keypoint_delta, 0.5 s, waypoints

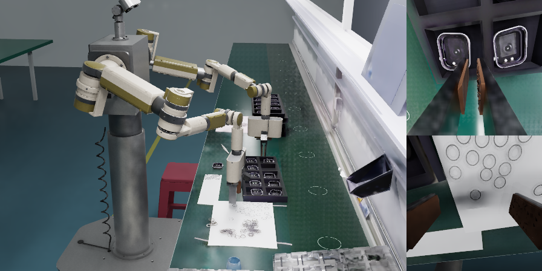R 120 820 1595, -1 100 0, -27 -1 -96, 84. L 274 815 2001, 0 100 0, -99 0 16, 9. Camera 869, 0 34 94, 100 0 0

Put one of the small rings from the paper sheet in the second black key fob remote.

R500535499486500446515500552 L500500500504500500496500501
